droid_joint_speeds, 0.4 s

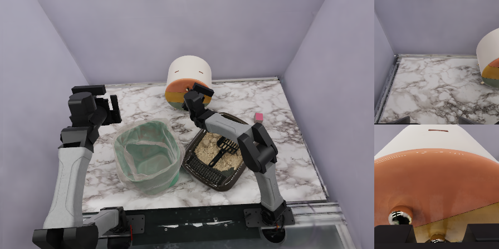R joints 36 124 92 8 29 42, 529 5 128, 94 7 -35, -11 -88 -47, 17. L joints 0 70 78 -38 0 0, 352 308 293, 87 1 -49, 1 -100 0, 73. Camera -115 25 925, 54 -1 -84, -5 -100 -1

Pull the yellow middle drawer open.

[0.11, -0.20, -0.33, 0.10, 0.11, 0.05, 0.90, 0.00, 0.00, 0.00, 0.00, 0.00, 0.00, 0.01]
